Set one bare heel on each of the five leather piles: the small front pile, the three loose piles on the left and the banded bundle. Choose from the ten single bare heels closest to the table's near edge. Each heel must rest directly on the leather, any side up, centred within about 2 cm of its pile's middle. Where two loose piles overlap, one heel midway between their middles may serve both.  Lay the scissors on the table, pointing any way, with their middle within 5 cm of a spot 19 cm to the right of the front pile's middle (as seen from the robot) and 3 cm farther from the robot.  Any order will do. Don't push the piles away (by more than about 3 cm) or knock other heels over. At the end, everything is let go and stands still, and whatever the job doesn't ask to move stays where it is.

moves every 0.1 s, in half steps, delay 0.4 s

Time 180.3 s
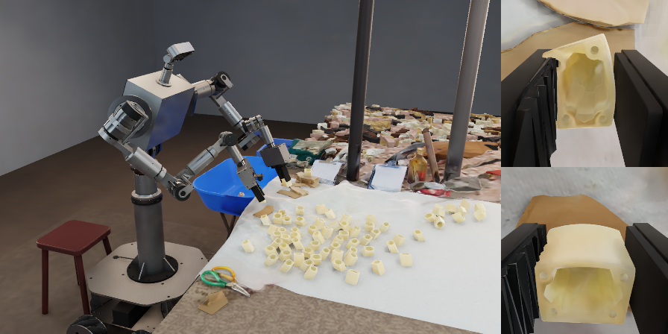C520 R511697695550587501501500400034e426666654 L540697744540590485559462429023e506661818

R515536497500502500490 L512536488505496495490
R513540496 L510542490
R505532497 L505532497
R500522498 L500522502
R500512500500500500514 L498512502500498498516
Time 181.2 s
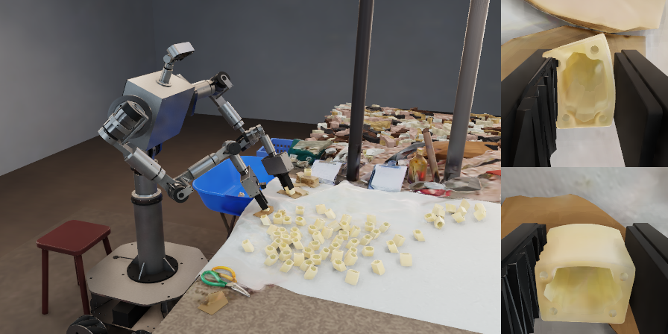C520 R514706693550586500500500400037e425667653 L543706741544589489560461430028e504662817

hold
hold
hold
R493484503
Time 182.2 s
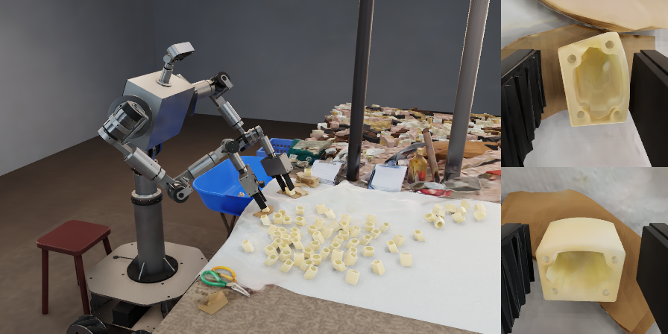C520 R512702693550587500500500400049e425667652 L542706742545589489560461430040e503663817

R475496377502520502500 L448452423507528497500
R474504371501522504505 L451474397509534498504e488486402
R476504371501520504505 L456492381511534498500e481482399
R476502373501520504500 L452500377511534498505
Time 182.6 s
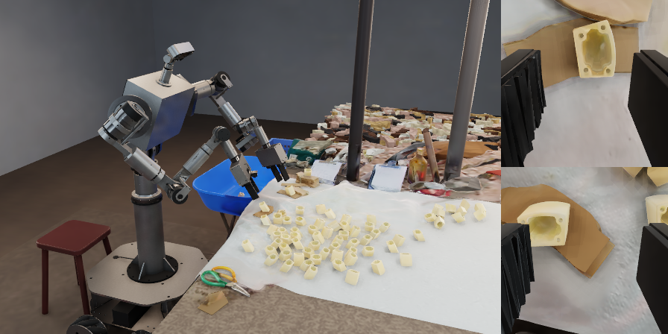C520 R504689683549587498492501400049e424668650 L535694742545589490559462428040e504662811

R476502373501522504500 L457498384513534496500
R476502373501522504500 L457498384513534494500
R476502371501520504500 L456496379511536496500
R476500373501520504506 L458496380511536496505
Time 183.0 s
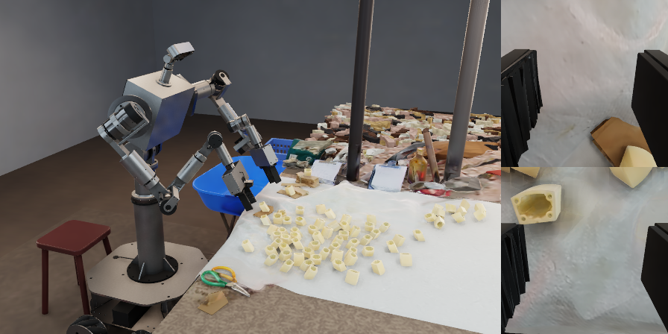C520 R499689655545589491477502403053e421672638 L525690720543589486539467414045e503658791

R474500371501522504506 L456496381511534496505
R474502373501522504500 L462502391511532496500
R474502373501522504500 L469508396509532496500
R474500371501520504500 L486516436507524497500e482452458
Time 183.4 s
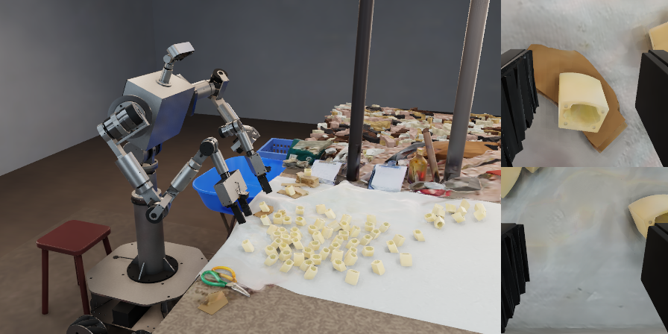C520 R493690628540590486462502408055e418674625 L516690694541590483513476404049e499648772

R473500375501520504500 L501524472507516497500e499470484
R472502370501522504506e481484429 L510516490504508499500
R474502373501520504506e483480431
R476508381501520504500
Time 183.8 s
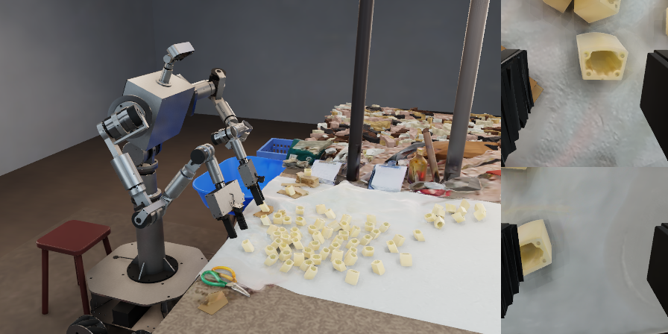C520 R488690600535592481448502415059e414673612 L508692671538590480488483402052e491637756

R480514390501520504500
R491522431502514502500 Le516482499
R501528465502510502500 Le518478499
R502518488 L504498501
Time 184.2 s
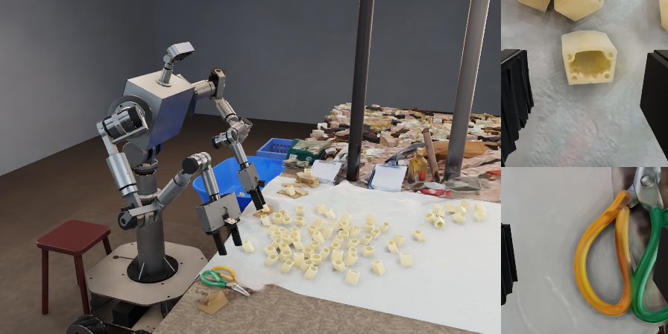C520 R482690573528593477435501424064e411670599 L509695669538590480483486402052e491634754

R500504498
hold
hold
hold
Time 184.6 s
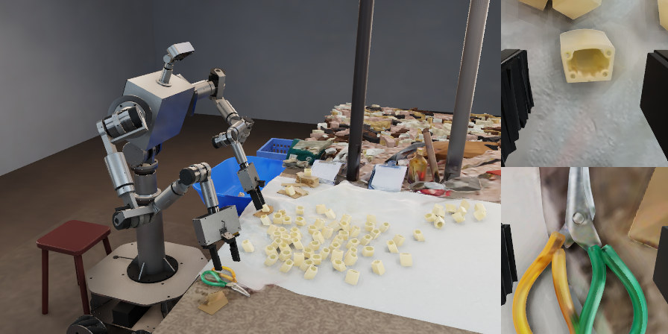C520 R481695560524594475428500431064e410668594 L509695669538590480483486402052e493632754

hold
hold
hold
hold
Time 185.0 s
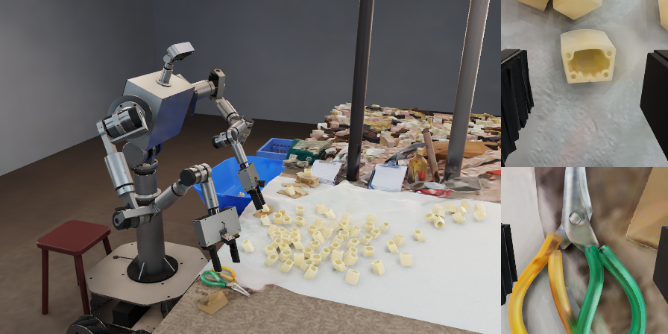C520 R481695559524594475428500431064e410668594 L509695669538590480483486402052e493631754

L505516497498498498500
L512534492
L518548491
L520552492
L513542494e491496494
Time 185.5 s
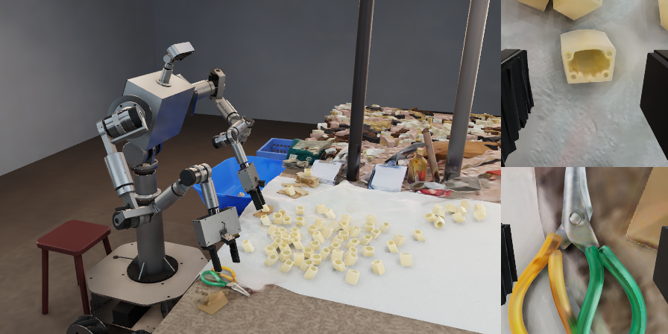C520 R481695559524594475428500431064e410668594 L509695669538590480483485403052e493631754

L509528496e495490493
L511514498500500498460
L502506498500500500460
L500502500500500500465
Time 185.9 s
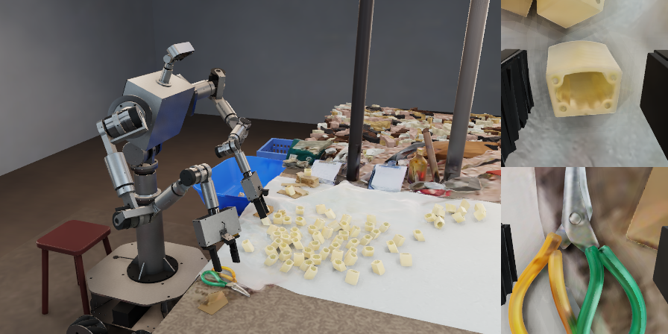C520 R481695559524594475428500431064e410668594 L513705667539590480484485402052e490633753

L500500500500500500465
L500500500500500500465
hold
L493484503
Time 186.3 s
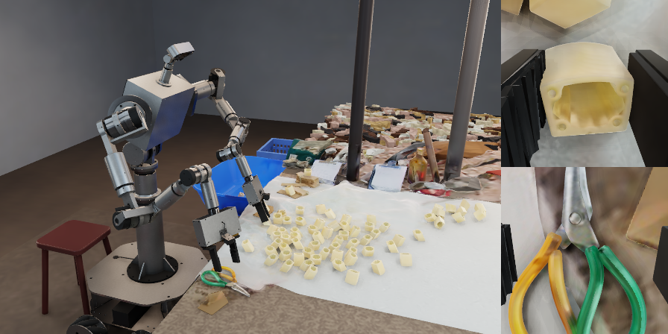C520 R481695559524594475428500431064e410668594 L514708666539590479484485403036e489632752

L487468506
L474438509
L467414514
L485430536500498500490
L509456559498492500490e560488536
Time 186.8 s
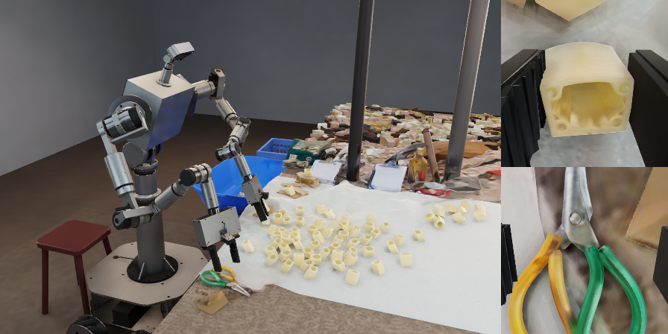C520 R481695559524594475428500431064e410668594 L513706667539590480484485402036e490632753

L532480586498488502490e574506561
L554496612500484500490
L559502617500482500490
L560504620502482500490
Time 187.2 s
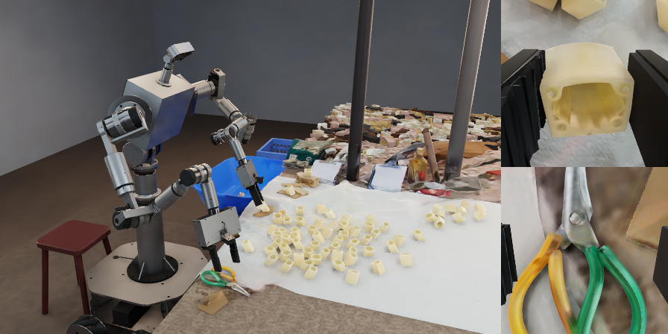C520 R481695559524594475428500431064e410668594 L509691673539590480486485402036e498629757

L560504620502482500490
L558502619500484500490e536538601
L558502619500484500490e527538605
L555504618500482502490
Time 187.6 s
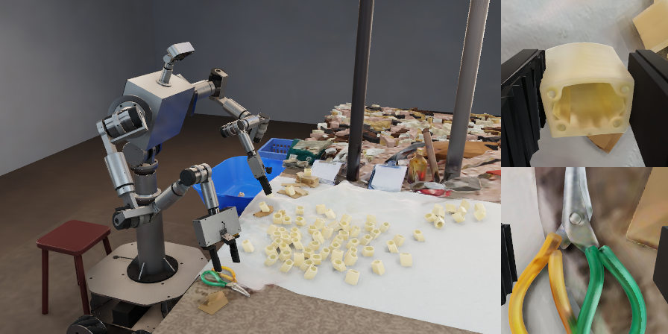C520 R481695559524594475428500431064e410668594 L519690697541590486498485401036e513632773

L558502621500482502490
L558502621500482500490
L558502623500482500490
L556502621500482500490e493514609
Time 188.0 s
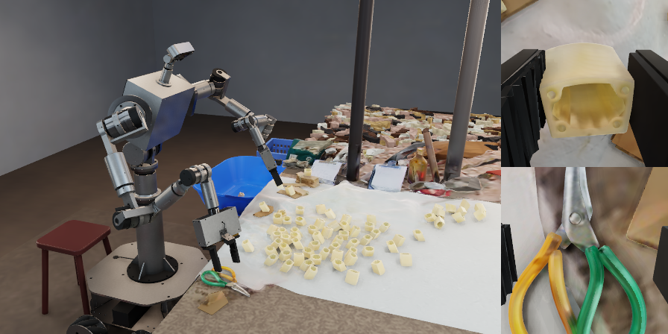C520 R481695559524594475428500431064e410668594 L531690722543590491510485402036e520638794

L555508615502482500490e485516601
L551516606502484500490
L536524568500488500490
L520532532500490500490
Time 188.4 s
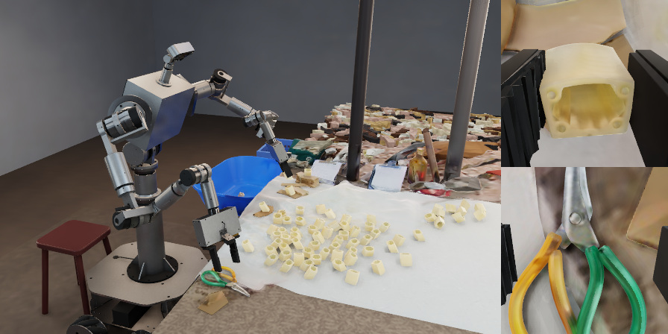C520 R481695559524594475428500431064e410668594 L544690748543590496523485404036e524639817

L508520510e489516504
L501506504e492512498
hold
hold
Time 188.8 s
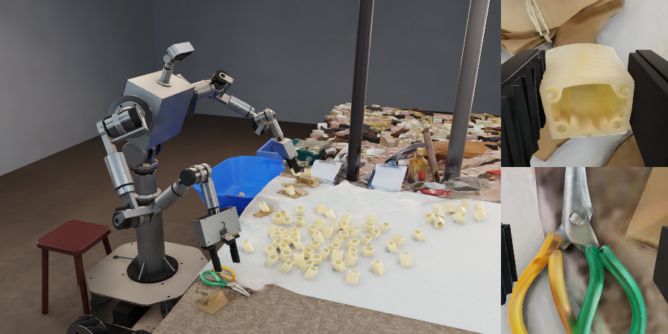C520 R481695559524594475428500431064e410668594 L553693765543590501533485407036e521641834

hold
L505514497500494500490
L509528494502486500490
L507536495502488500490
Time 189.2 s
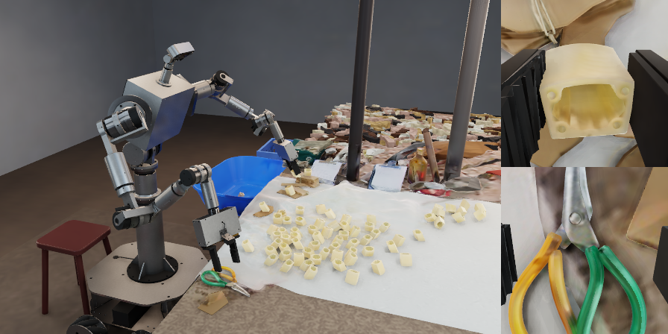C520 R481695559524594475428500431064e410668594 L553695766543590501534485407036e520643834

L505540495500492500490
L502532498
L500522502
L500512502500500500515
L500504500500500500515e492510498
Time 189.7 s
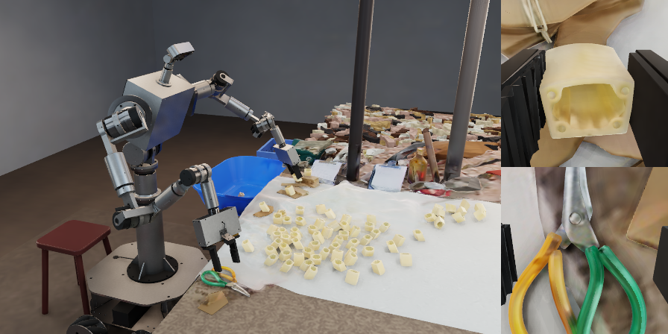C520 R481695559524594475428500431064e410668594 L555701765543590505541485410036e519644831

L500500500500500500509e494510499
hold
hold
hold
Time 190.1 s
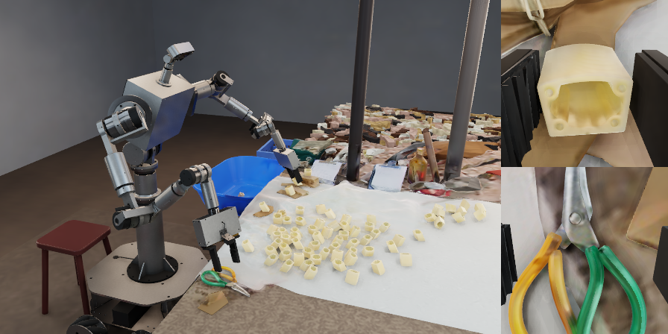C520 R481695559524594475428500431064e410668594 L555705765543590505542485410047e518646831

L493484503
L487470504
L475446493500504498500
L463428483498506498500
L461452438497518495500
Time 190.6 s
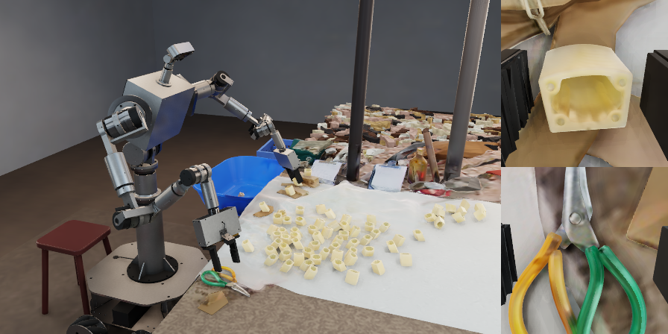C520 R481695559524594475428500431064e410668594 L555705766543590506542486410051e518647831

L461480397496532491500e489522429
L458492382496536491500e483528421
L456498378498534491500
L457496374496536489500
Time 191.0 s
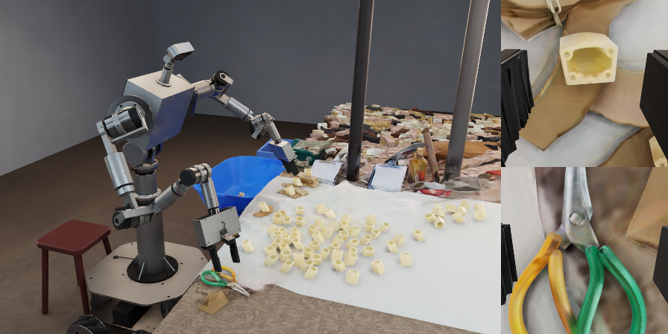C520 R481695559524594475428500431064e410668594 L549694763545589504538485409051e519646827

L457496374496538491500
L460498378498536491500
L459496374496534489500e476504426
L458494378496534489500e473504430
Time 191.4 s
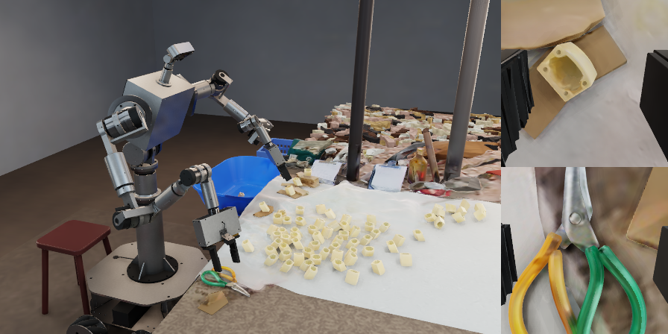C520 R481695559524594475428500431064e410668594 L539692734550586486508480402051e516649809

L456496378498536491500
L457496376496536491500
L458496378496534491500
L459496376498534489500
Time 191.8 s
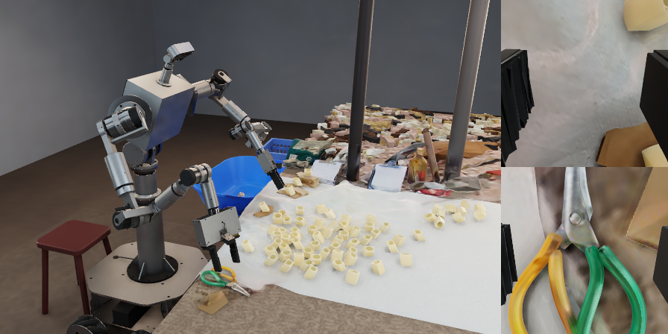C520 R481695559524594475428500431064e410668594 L531692710550582473483478404051e514649796

L458494378496534489500e467486437
L465500385496534491500e466488445
L472508391497532493500
L487514428497522493500
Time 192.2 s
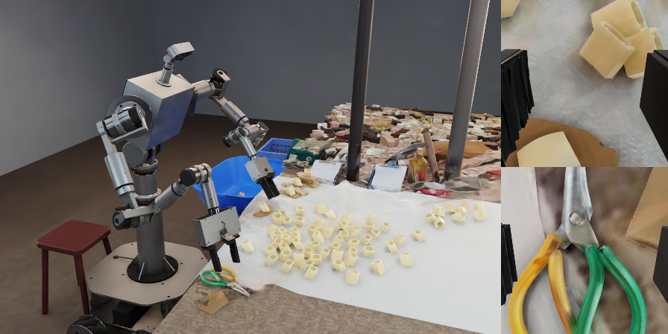C520 R481695559524594475428500431065e410668594 L522691682546577457456478413051e509646782

L507520463499514494500
L505512483500508498500
L502504498
hold
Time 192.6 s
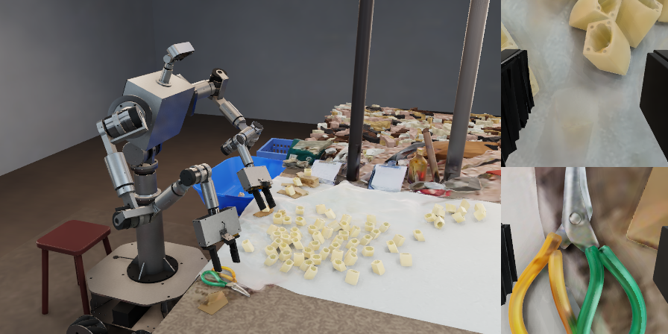C520 R481695559524594475428500431065e410668594 L516692658539573444435479427051e503642770

hold
hold
R506512499 L503510493
R514524501498498500500 L507518485
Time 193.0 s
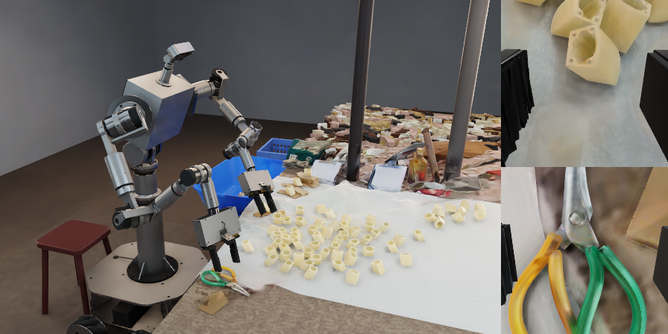C520 R481695559524594475428500431065e410668595 L517695655537573443431480430051e502642768

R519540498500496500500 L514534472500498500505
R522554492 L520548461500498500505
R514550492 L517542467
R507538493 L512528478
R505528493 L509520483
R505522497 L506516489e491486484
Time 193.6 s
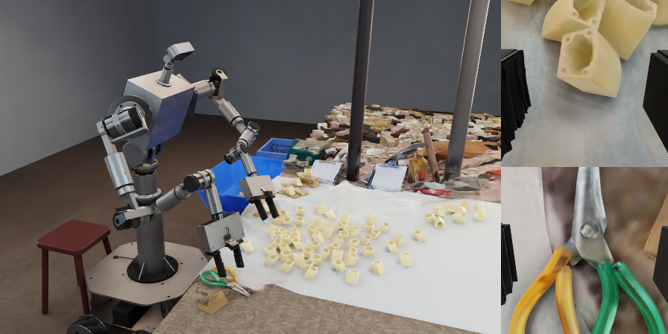C520 R485701559525594475429500430065e409669596 L519700650537573442432480430055e499641765

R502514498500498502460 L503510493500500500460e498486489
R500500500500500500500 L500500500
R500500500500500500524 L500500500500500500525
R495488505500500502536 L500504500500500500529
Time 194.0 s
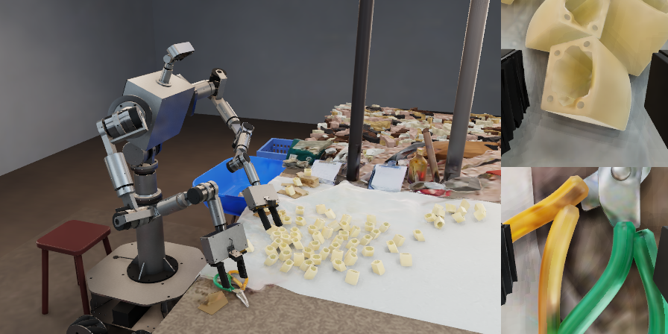C520 R487708557525594475429500430065e408670597 L521706645537573442432480430056e493640760

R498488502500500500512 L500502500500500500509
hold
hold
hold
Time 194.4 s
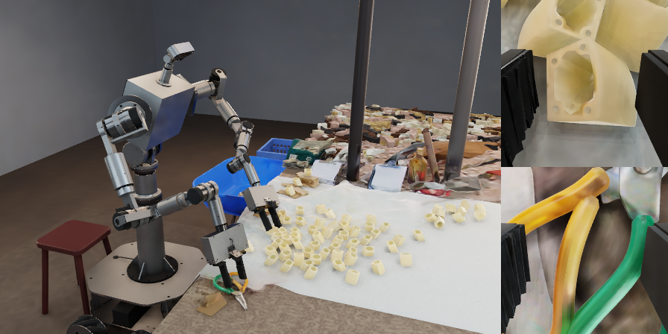C520 R487708557525594475429500429059e409670597 L522706644538572442432480430051e493639759

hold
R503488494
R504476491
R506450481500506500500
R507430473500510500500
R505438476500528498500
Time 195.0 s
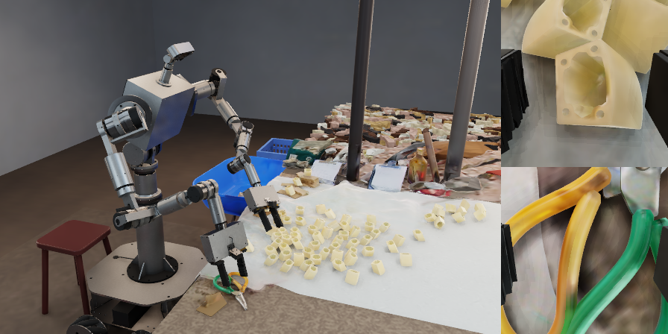C520 R487707558525594475429500429065e409669597 L522707645538572442432480430056e493639759

R499458484500544498500
R501484486500542500500
R504500489500536500500
R503510493500526500500
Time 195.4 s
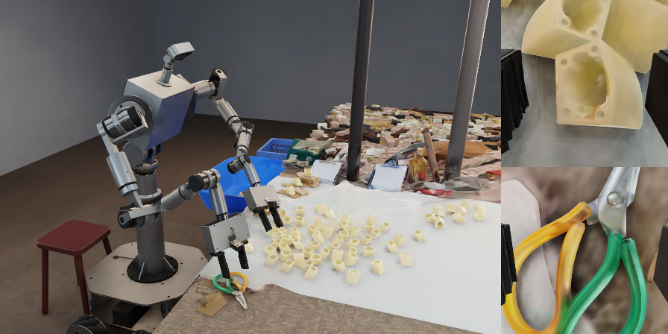C520 R487696553523594474424500435065e415665594 L522707645538572442432480430056e493639759

R503516494500518500500
R500510498500508500500
Re495500493
hold
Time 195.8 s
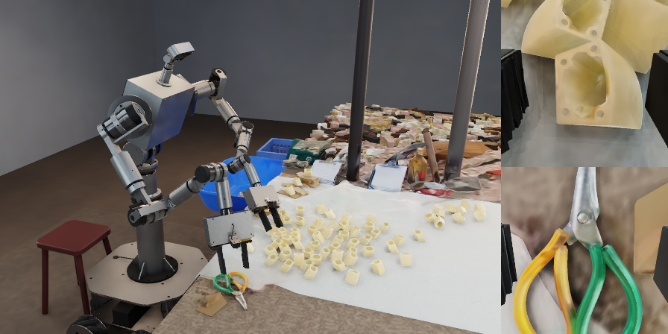C520 R487693550514594468408500460065e422663595 L522707645538572442432480430056e493639759

hold
hold
hold
hold
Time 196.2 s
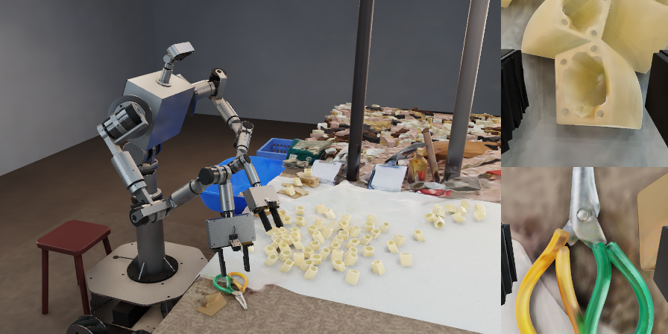C520 R487695550512594468406500465065e423663596 L522707645538572442432480430056e493639759

hold
R503512494 L502500500500500500460
R504522491502502500500 L502500500502502500460
R505542483502504500500 L502500500502502500470
R509558475500504500500 L500500500500500500473
R503552482 L500502500500500500473
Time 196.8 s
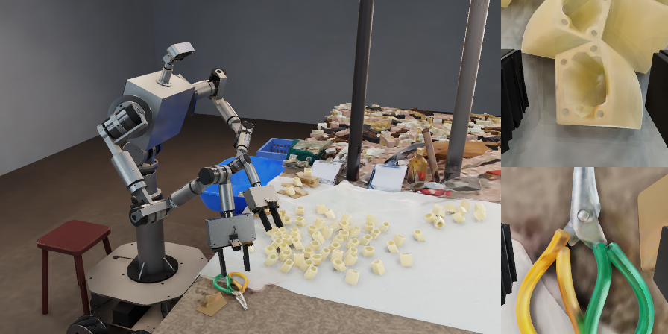C520 R487695550512594467406500465065e423663596 L522707644538572442432480430044e493639759

R502538490 L500502500500500498474
R502528492 Le509488498
R501522494 Le513486498
R501512496500500500460
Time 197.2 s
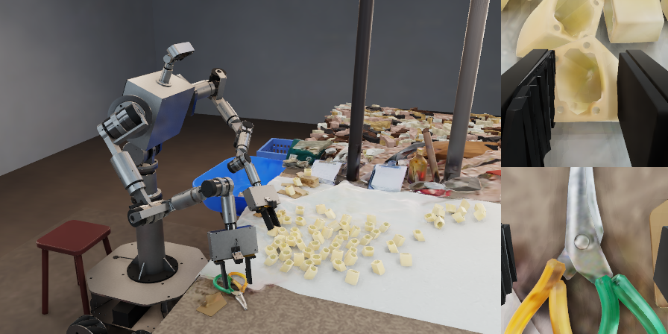C520 R489704545512594467405500467065e422663596 L522706644537572442431479431027e493638758

R500506498500500500460e496498489
R500502498500500500461e496496489
R498502500500500500464
R500500500500500500464
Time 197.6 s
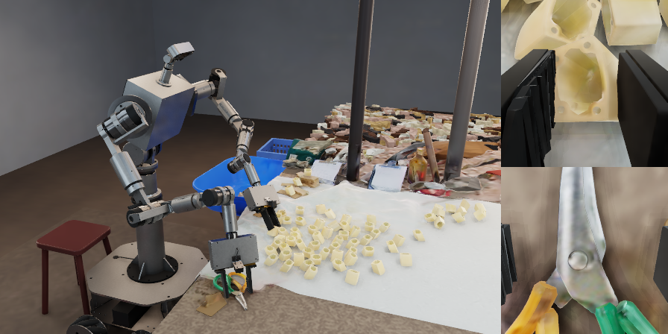C520 R489710543511594467405500468052e421664596 L522706643537572442431480431027e494636758

R500500500500500500464
hold
R500486500 L493490513
R500470500 L488476522
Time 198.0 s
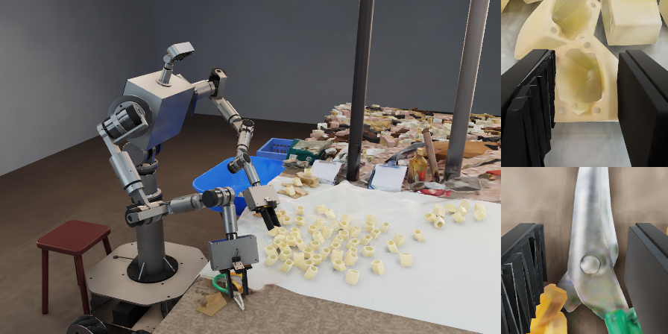C520 R489710543512594467405501468037e420664595 L522706643537572442431480431027e495636758

R501444506 L476452540500500502476
R504422511 L468430559500500502477
R514442545500478500490 L493436578498510502477
R519470579500458500490 L519452593497518504477
R517490603500450500490 L548470611497520506490
R518498618500446500490 L563478618497524506490
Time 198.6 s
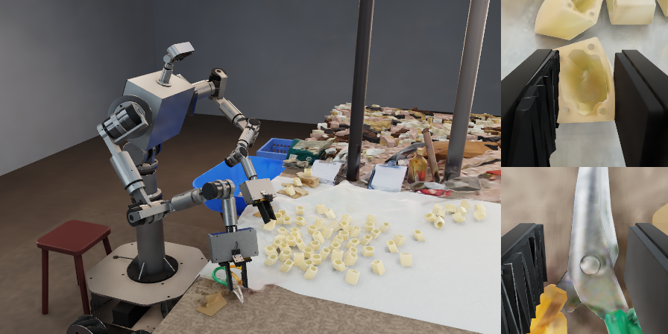C520 R489702545511594468405500468037e421663594 L517700652537574443431481430024e503636766

R519500624500444500490 L562482622497526506490
R519498622500442498490e484516517 L564484622497524506490e542480653
R519500622500442500490e491512517 L560488620497524506490e525472645
R519500622498444500490 L562490622497524507490
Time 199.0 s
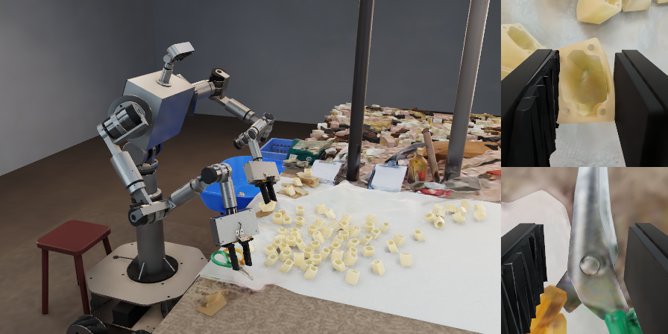C520 R493695562520594472420500440036e421664596 L521689671526573436422477442024e520635788

R520498620500444500490 L566494625499524506490
R519496624500444500490 L564494622499524506490
R519496622500446498490 L563500616498522508490e486478583
R511498569500468500490 L538500568498512508490e485504546
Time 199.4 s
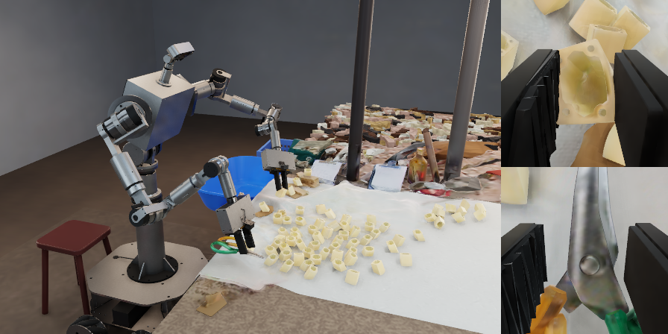C520 R497696589530594483453499412036e419668601 L533687697508572431413472460024e529629820

R511498569500468500490 L541498571495514505490
R518498605500450500490 L549508605497524506490
R519498622500444500490 L563510618497524506490
R520506610500448500490 L558514603497522506490
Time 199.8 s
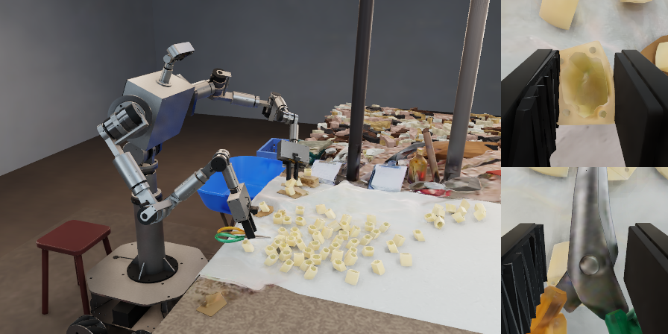C520 R500695614534594497491500400036e421669607 L545686721492572431408468477024e529620840

R518516599500450500490 L549518593497520506490
R513522561500464500490 L527524548497516506490e503530466
R506526523500478500490e495506515 L510534512499512504490e504532456
R501514506500488500490e493506513 L502520498
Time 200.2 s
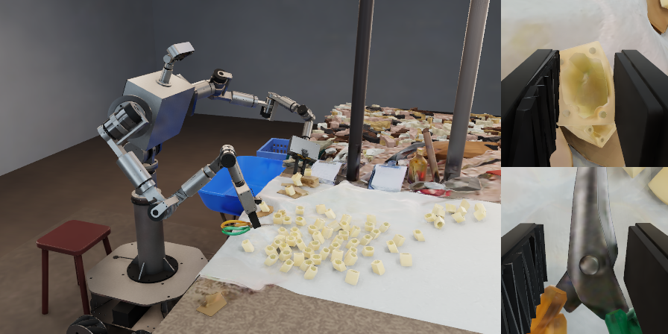C520 R504696635532594508526499404036e426668612 L554688743476570432407464496024e527622845

L501504496
hold
hold
hold
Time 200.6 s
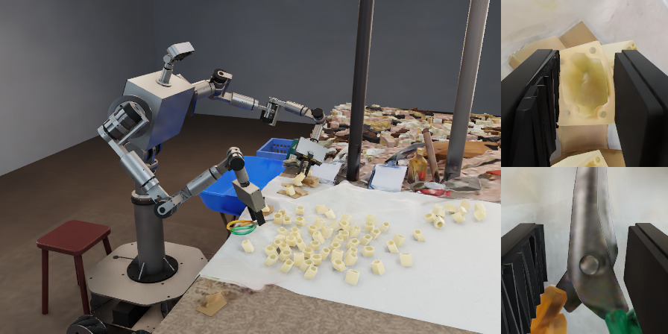C520 R506700646529594516549499413036e428668616 L559693752465567435409460508024e527626839

R506514501 L496510489
R509528504 L494520478
R506536503 L494530478
R504542503 L494538480500498500490
R502532502 L494532489
R498522502e485508513 L496524499
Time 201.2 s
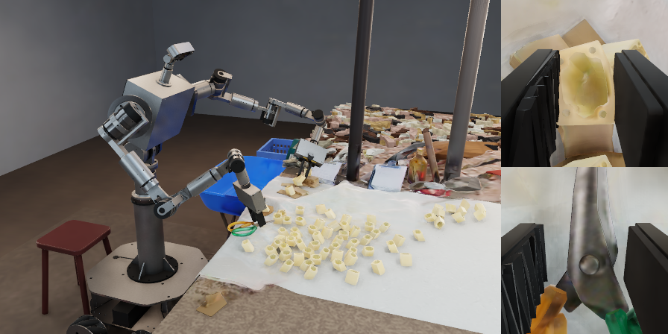C520 R508702647530594516550499413036e427668617 L558695750465567434409460508024e527627837

R498512500502500498517e489508514 L500512500500500500520
R498506502502500498517 L500504500500500500520
R500502500500500500510 L504504501500500500510
L506504499
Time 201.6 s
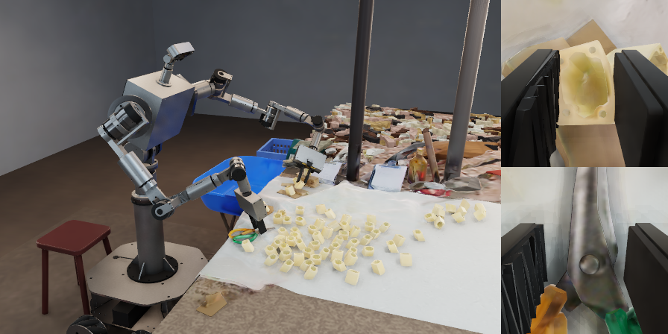C520 R508709647529594516550500413036e425670618 L557701747466567434408460507024e527630834

L504502499
hold
hold
hold
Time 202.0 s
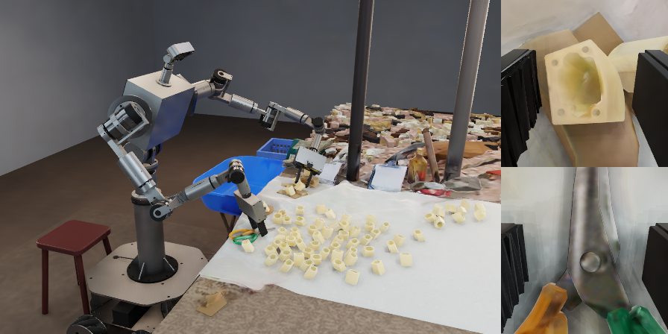C520 R508710647530594517550500413054e423671619 L558703747466567434408460507044e527631833

R501486506 L506488511
R504470513 L512478523
R504436509509500498500 L522454543
R502408502515500495500 L531434561
R492394478527502489510 L514420545514496482511
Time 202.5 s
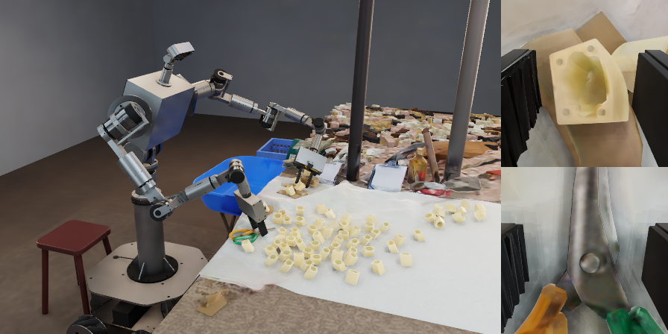C520 R508710647530594517550500413054e424670619 L558702747466567434409460507044e527631833

R482390454536502484510 L490414520529492465511
R479398449535500486508 L468414510535492454515
R483404452535500488506 L459420500540492451513
R488436465524502490500 L472438497527494465508e501472506
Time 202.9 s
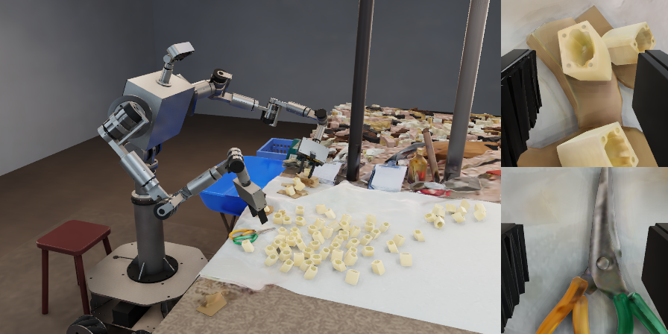C520 R508695649532591526551506414057e428668619 L563692756468570436408462505048e527624839

R494460478515502495500 L483462495515500476505e505494493
R496484489506500499500 L493482495506498491500
R501494496 L498494498
R500500500
